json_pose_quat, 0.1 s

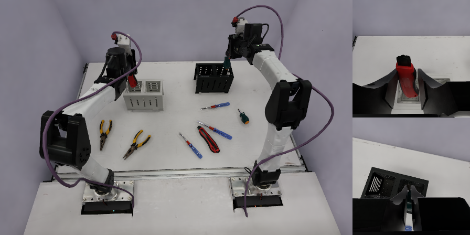R 580 -241 240, 84 22 -49, 24 -97 -2, 6. L 484 224 264, 96 -1 -28, -1 -100 -1, 35. Camera -172 47 858, 53 -3 -85, -3 -100 2
{"right": {"position": [0.580, -0.241, 0.240], "rotation": [0.069, -0.858, -0.102, -0.499], "gripper": 0.006}, "left": {"position": [0.484, 0.224, 0.264], "rotation": [0.001, 0.801, -0.006, 0.598], "gripper": 0.035}}

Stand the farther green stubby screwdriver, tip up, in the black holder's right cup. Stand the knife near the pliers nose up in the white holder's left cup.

{"right": {"position": [0.595, -0.236, 0.253], "rotation": [0.070, -0.835, -0.106, -0.536], "gripper": 0.000}, "left": {"position": [0.491, 0.231, 0.292], "rotation": [-0.002, 0.770, -0.002, 0.639], "gripper": 0.000}}
